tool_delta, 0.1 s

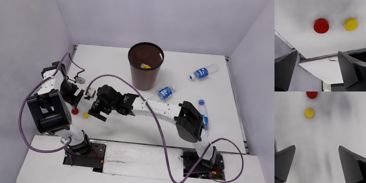R -181 766 349, -74 63 25, 26 -9 96, 86. L -365 805 390, -1 100 0, 91 1 -42, 85. Camera 900, 2 86 51, 100 -2 0

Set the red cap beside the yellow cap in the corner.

L495505474499499500501
